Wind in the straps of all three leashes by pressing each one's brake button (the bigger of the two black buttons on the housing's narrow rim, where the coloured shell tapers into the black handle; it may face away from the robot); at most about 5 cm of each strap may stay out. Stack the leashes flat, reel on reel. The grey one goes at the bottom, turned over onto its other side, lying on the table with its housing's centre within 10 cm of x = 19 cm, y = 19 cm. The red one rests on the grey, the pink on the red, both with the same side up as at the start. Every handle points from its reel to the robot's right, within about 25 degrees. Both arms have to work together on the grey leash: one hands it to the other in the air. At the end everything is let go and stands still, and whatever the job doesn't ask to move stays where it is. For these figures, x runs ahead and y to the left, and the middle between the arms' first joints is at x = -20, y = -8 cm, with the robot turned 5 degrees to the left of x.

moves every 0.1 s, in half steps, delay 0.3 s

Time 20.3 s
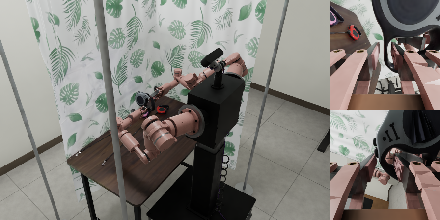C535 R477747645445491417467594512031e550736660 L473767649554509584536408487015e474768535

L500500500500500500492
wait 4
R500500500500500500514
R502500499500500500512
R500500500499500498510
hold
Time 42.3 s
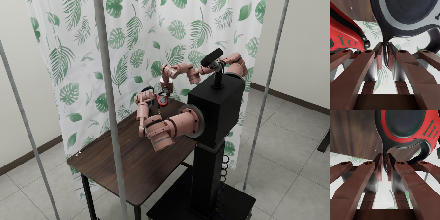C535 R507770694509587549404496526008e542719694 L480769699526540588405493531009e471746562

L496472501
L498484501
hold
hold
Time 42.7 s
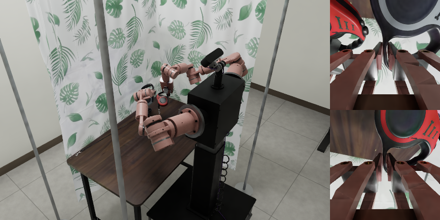C535 R507770694509587549404496526008e542719694 L479764699526539588405494531008e471745563

hold
L498504497498500501492e500500500
L498514487495502504492e496502498
L497526475489504506492e491506494
L492540462484506509492e486508491
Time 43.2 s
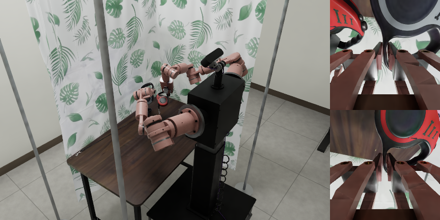C535 R507770694509587549404496526008e542719694 L479763699526540588405493531009e470744563

L489548448481508511492e485512486
L487558435478510514492e483514483
L483564423475510516492e477514479
L477570408470510517492e476516478
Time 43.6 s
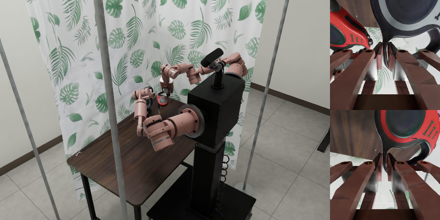C535 R507770694509587549404496526008e542719694 L478769692527549583407491535009e468746561

L472572394467512517492e475516476
L469570384466512518492e475516473
L465566374465512520492e474516472
L462562367465512520492e475516469
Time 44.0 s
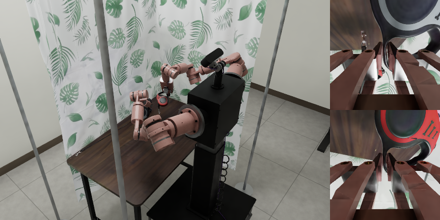C535 R507770694509587549404496526008e542719694 L473784673526569567412489546009e464749557

L457556360463512520492e475516469
L455546357463510520492e477512472
L452536361464510519492e477514469
L456528366466508518492e480512470
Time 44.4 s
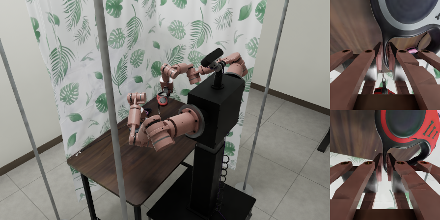C535 R507770694509587549404496526008e542719694 L466797644520588543419490557009e458752551

L458518375470506517492e481512471
L461512387473506515492e485510473
L466506403477506512492e487508479
L472502421480504510492e490506483
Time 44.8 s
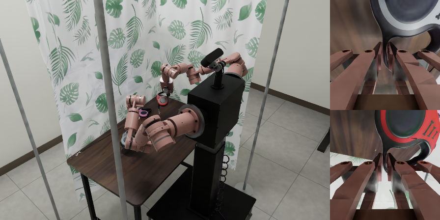C535 R507770694509587549404496526008e542719694 L456804613509598517424495565009e453755545

L480500443486502508492e493504488
L490498470492502503492e497502492
L497500490e499500498
hold
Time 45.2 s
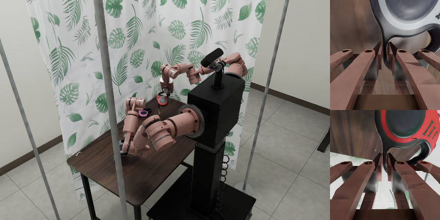C535 R507770694509587549404496526008e542719694 L449805594500600500427500568009e451756540

hold
hold
hold
hold
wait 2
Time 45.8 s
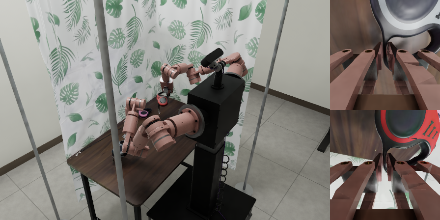C535 R507770694509587549404496526007e542719694 L448805591499600497427501569009e451756540

R492508489496502501494e497500492
R472536456486506505494e496506478
R453564416474512509494e493514460
R437584385466518510494e491518444
R432592367462520513494e493520436
R437592360462522513493e496522434
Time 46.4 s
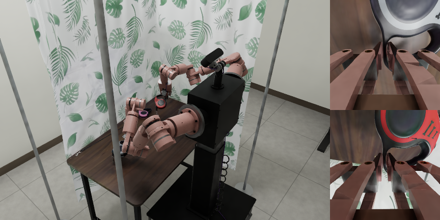C535 R502776687508591542405495530008e542720691 L448805591499600497427501569009e451756540

R445586364466522510494e500518433
R458574382470518507494e501512440
R471556410476514505493e503508453
R485532449487510502493e501506472
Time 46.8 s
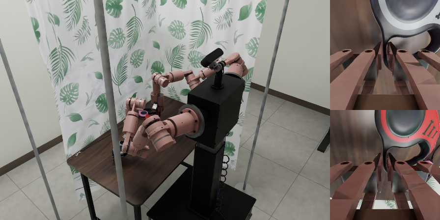C535 R488796659502599514412496546008e541724678 L448805591499600497427501569009e451756540

R499512481e501502487
R501502494
hold
hold
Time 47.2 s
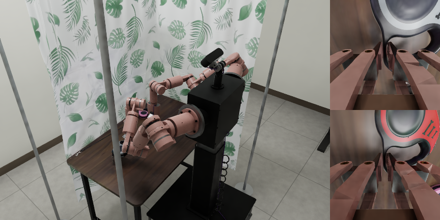C535 R482806643500600499416500555008e541726669 L448805591499600497427501569009e451756540

hold
hold
R504510505 L504508502
R509522508 L510516503
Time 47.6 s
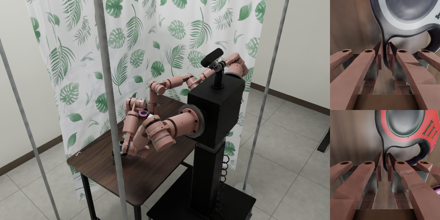C535 R482806642500600499416500555008e541727669 L448805591499600497427501569008e451757540

R510526507 L511520502498500501492
R510524507 L510520503
R510524507 L510520503e527516503
R512526509 L510520503e531516505
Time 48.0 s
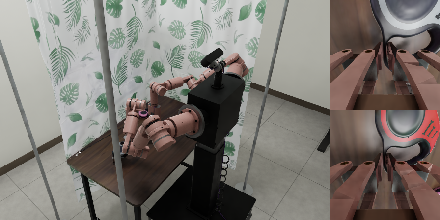C535 R483809643500600499416501555008e542729670 L449807591499600497428501569008e452757539

R510524507 L512518503498500501492
R506516505e512524496 L507512500
R504512502e510522493 L508512501
R503512498 L510516503
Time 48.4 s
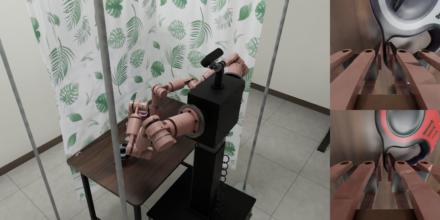C535 R485814644500600499416500555008e544734672 L451812592498600496428501569008e456760540

R503510500 L507516502e522510503
R501510502 L507514502e525510504
R501510502 L510514503498498501492
R503508500e508514497 L507512500
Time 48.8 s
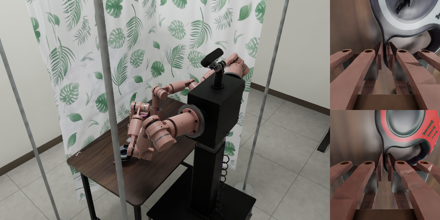C535 R486817645500600499417500555008e545737672 L452815592497600496428501569008e457761539

R503508500e509516496 L506510501
R502508499 L504510502
R503506500 L506508501
R503504500 L504506499
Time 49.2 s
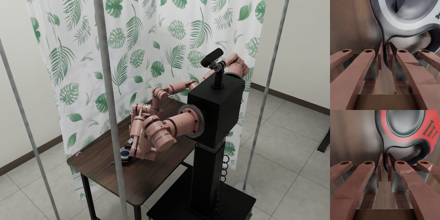C535 R486819645499600499417500555008e546738671 L454818592497600495427501569008e461763540

R500504500 L503506500e517506503
R500504500 L503506500e518506504
Re506510498 L504506502
Re505510496 L500506500
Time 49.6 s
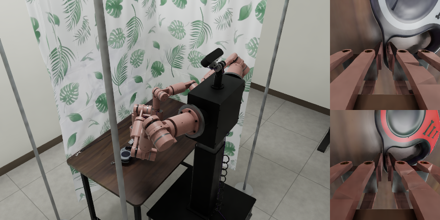C535 R486820645500600499417500555008e546739670 L455819593496600495427501569008e462763539

L500506500
L500504500
L500504500
L500504500
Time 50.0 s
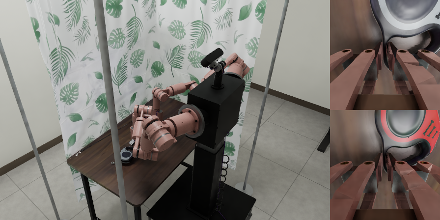C535 R486820645499600499417500555008e547739670 L455820593497600495427501569008e464764540

L502504499
L500506500
L500506500
L500504500e510502503
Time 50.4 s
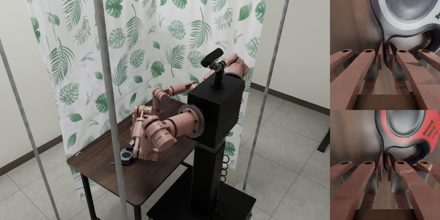C535 R486820645499600499417500555008e547739670 L456821593497600495427501569008e464764539

Re506510498 L500504500e510502503
Re505510496 L503504500
L500504500
hold
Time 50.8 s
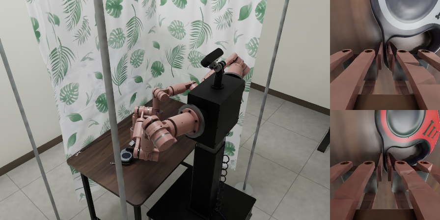C535 R486820645499600499417500555008e547739670 L455822593496600495427501569008e465765539

hold
hold
hold
hold
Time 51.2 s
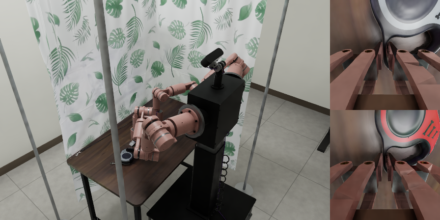C535 R486820645499600499417500555008e547740669 L456823593497600495427501569008e465765539

R500500500498500501516 L501500502498500501520
R500500500498500501516 L500500500498500501520
R500500500500500500513 L502500499500500500516
hold
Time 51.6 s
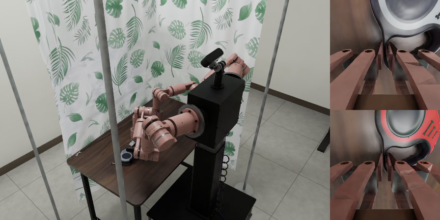C535 R486820645499600498417500555008e547740669 L456823593496600495427501569010e465765539

hold
hold
hold
R500490500 L500488500
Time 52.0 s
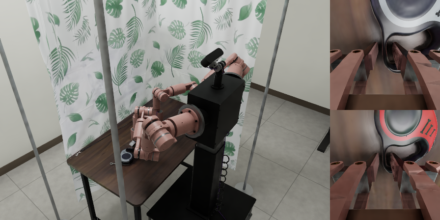C535 R486820645499600498417500555022e547740669 L456823593496600495427501569027e465765539

R500480500 L500476500
R500476500 L500474503
R500476500 L498474501
R498476501 L500472500
R498476501 L501472502
R499476498 L501472502
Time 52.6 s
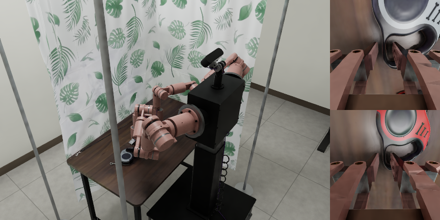C535 R486816645499600498416500555022e547740669 L455819593496600494427501569027e465764541

R500476500 L501472502
R498486501 L500484503
hold
hold
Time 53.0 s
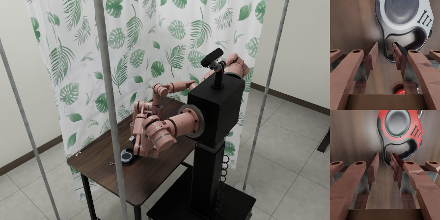C535 R486811645499600498416500555022e546738670 L455813593496600494427501569027e465762543

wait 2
R496500508e500502503
R482500533501498504500e500502510
R467498564500498507500e503502520
R459500592502498509500e502498526
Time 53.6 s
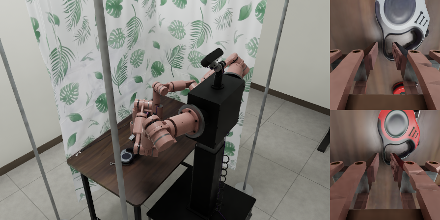C535 R486810645499600498416500555022e546738670 L455811593496600495427500569027e465762544

R456498619504498509500e503498530
R464498636504498509500e502496533
R472500645506498508500e506498535
R483502646508498507500e505496534
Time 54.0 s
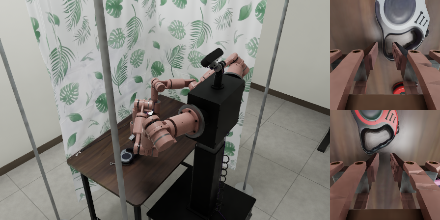C535 R479810662494600499415495553022e546738674 L455811593496600495427500569027e465762544

R495500638508496507500e507500532
R504502624508496504500e509500528
R510504604507496502500e505496524
R512502573e505498516
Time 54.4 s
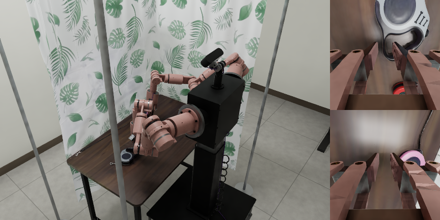C535 R473810693487599504414487549022e547737681 L455811593496600495427500569027e465762544

R508502541503500500500e502500509
R503500515e501502502
hold
hold
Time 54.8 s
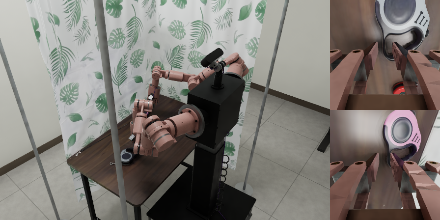C535 R475810713485599508413483546022e548736686 L455811593496600495427500569027e465762544

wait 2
L506502515502500499500e501498504
L525504554509496496500e507488520
L548504599516492491500e514476537
L566502627518490487500e521464552
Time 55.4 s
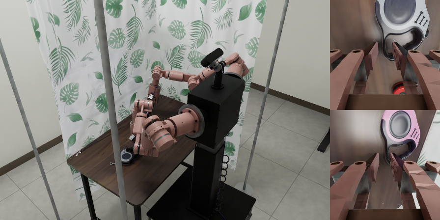C535 R475810714485598509413483546022e548736686 L455811594496600495427501569027e465761545

L579498641519486486500e525456558
L585494636518486484500e526454555
L582490618517488485500e526454548
L567490587512490489500e522464536
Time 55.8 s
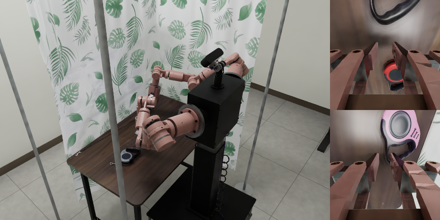C535 R475810714485598509413483546022e548736686 L467813617504600507422499563027e468756553

L541494549507494492500e514478522
L514496519e506492508
L502498503
hold
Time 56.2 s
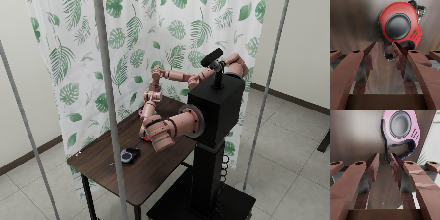C535 R475810714485598509413483546022e548736686 L483811639512598518417500555027e473748562

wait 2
L504508505500500500496
L507514510
L505510506
L502510503
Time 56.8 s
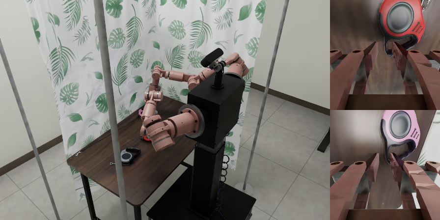C535 R475810714485598509413483546022e548736686 L484811641513597519416501555027e474747563

L502514503
L502514503e516502501
L501512502e516502501
L504512502
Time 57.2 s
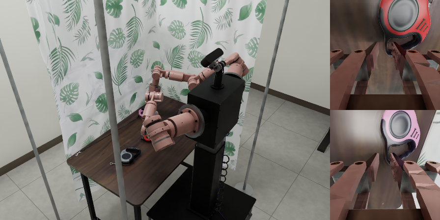C535 R475810714485598509413483546022e548736686 L485814642514597519416501554024e475746563

L501510502
L501506502
L501506502
L501508502
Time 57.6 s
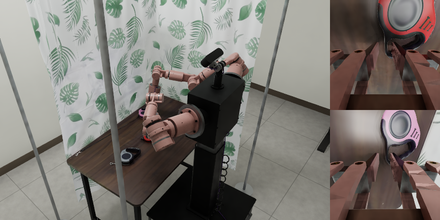C535 R475810714485598509413483546022e548736686 L486816643513597519416501555024e477747563

L500508500
L500506500
L501506502
L501506502
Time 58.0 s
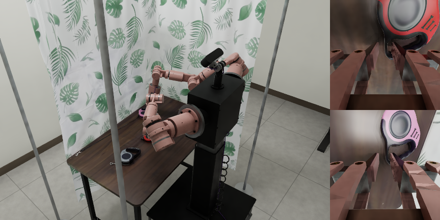C535 R475810714485598509413483546022e548736686 L486818643513597519416501555024e477747563

L500504500
L500504500
L501504502
L500504500
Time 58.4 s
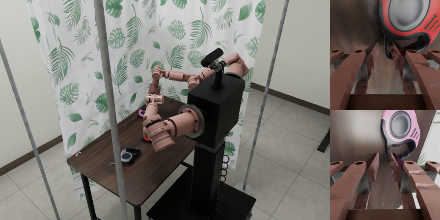C535 R475810714485598509413483546022e548736686 L486819644513597519416501555024e477747563

L500504500
L501504502
L501504502
L500506500
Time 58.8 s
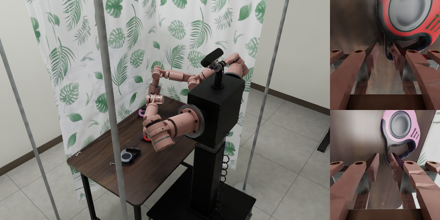C535 R475810714485598509413483546022e548736686 L486820644514597519416501554024e477747563

L498506501
L500504500
hold
hold
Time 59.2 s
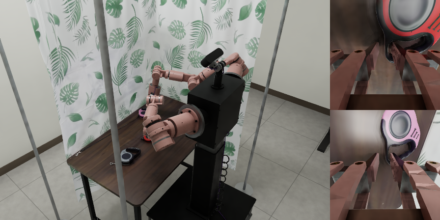C535 R475810714485598509413483546022e548736686 L486821644514597519416501554024e477747564

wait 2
L500500500500498500476
L500500500500498500476
L500500500500500500489
L500500500500500500493
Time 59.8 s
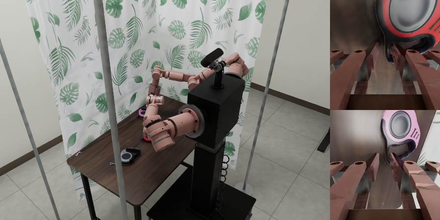C535 R475810714485598509413483546022e548736686 L486822644513597519416501554018e477747563

L500500500500500500493
L500500500500500500493
L499488498
L494478495
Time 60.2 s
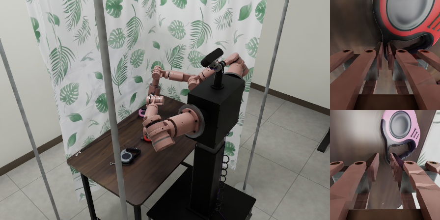C535 R475810714485598509413483546022e548736686 L486822644513597519416501554007e477747563

L494474495
L494474495
L495474496
L496480495
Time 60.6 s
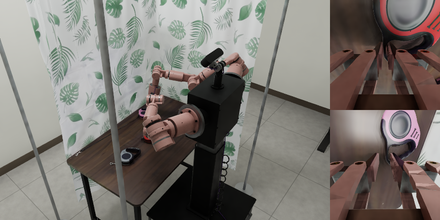C535 R475810714485598509413483546022e548736686 L486819643513597519416500555007e477747563

L496480495
L495476496
L494474495
L494472495
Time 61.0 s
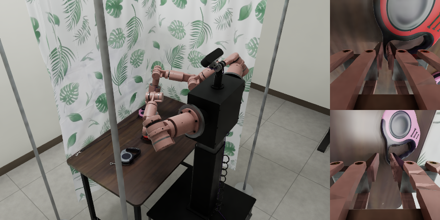C535 R475810714485598509413483546022e548736686 L485814642513597520416500555007e476747563

L494474495
L496478498
L498478497e508496504
L495476494e508496504
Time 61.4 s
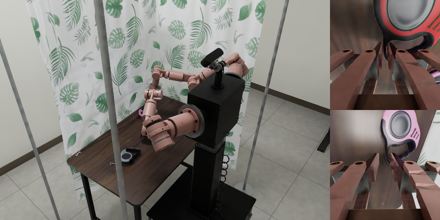C535 R475810714485598509413483546022e548736686 L484808641513597519416500555007e475746563

L496474495
L494474495
L494474495
L496480498
